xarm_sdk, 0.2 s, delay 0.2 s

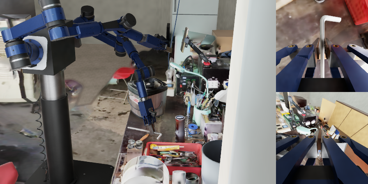R 615 28 514, 64 63 -44, 76 -60 25, 0. L 543 -13 53, 31 -21 -93, -35 -93 10, 10. Camera 857 -1698 969, -21 90 -37, 97 23 0
right.set_servo_cartesian([614.7, 27.5, 514.5, 150.7, -59.9, 77.5])
right.set_gripper_position(0)
left.set_servo_cartesian([543.2, -13.1, 53.1, 174.0, -21.3, -18.2])
left.set_gripper_position(112)

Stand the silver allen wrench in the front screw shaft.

right.set_servo_cartesian([615.7, 26.6, 516.4, 151.1, -59.8, 77.0])
left.set_servo_cartesian([545.2, -34.1, 82.1, 155.1, -27.5, -8.6])
left.set_gripper_position(0)
